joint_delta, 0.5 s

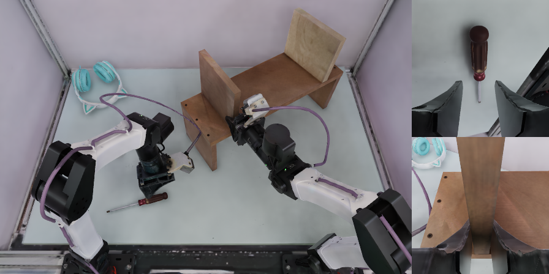R joints 35 76 37 38 2 0, 355 -69 228, 85 53 -2, 53 -85 1, 19. L joints -28 102 69 -67 12 48, 213 176 61, -24 -12 -96, -94 -23 26, 40. Camera -174 -18 949, 54 2 -84, 1 -100 -2

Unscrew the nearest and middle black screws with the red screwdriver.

R500500500500500500481 L519543486508533536494
